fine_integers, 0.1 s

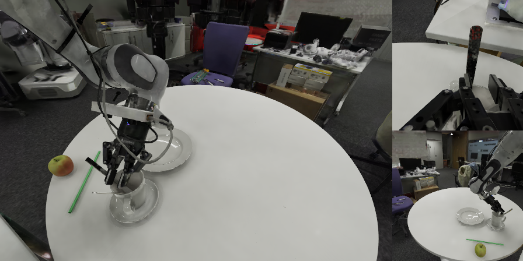R 351 -121 149, -78 -18 -59, -23 97 1, 30. Camera 238 -402 511, 68 37 -63, 50 -87 3
35101,-12089,14884,2636,-21938,1251,2993

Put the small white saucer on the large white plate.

35981,-11824,15524,2533,-22034,1471,3031
